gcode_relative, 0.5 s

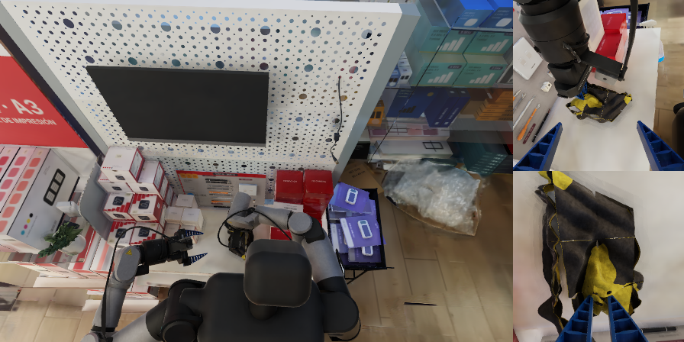R 379 117 84, 7 5 -100, 2 100 5, 14. L 250 244 248, 37 -79 -49, -93 -31 -22, 76. Camera -82 10 1336, 53 3 -85, 6 -100 0

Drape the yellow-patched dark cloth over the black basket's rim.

T1 G91 G1 X-25.6 Y-16.7 Z70.6 A0.3 B8.2 C-7.5 S0.0
T2 G91 G1 X0.0 Y0.0 Z0.0 A0.0 B0.0 C0.0 S76.8
